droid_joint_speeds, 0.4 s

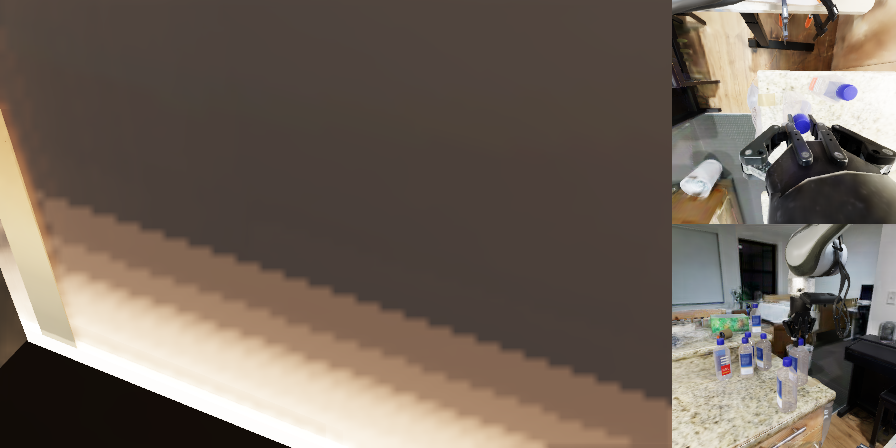R joints 5 -18 1 -143 1 125 7, 424 53 202, -1 0 -100, 0 100 0, 31. Camera 129 945 849, 31 -68 -66, -91 -41 0

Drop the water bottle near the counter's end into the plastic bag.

[-0.04, 0.11, -0.12, 0.11, -0.04, 0.00, -0.13, 0.99]
